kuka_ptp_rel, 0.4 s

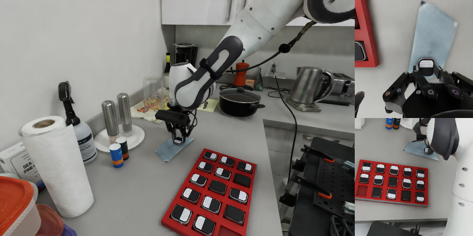R joints 17 49 -6 -95 6 143 86, 657 141 18, 0 0 -100, 97 23 0, 41. Camera 248 645 483, 56 -67 -48, -76 -65 2

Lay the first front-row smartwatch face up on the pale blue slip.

PTP_REL {A1 -0.08, A2 0.26, A3 0.09, A4 0.31, A5 0.07, A6 -0.02, A7 -0.06}
GRIP(55.5)
